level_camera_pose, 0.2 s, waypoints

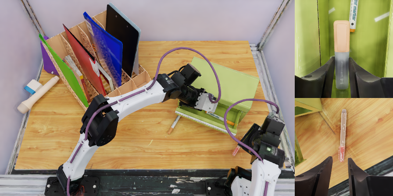R 379 884 317, 23 81 55, 80 16 -58, 28. L 197 843 477, 71 70 2, -38 41 -83, 22. Camera 972, -1 86 51, 100 1 0
R595721329523581555580516442028 L549711369571570502462541417022

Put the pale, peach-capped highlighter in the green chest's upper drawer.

R596724331526577558579518441028 L549711369571570501461540417000
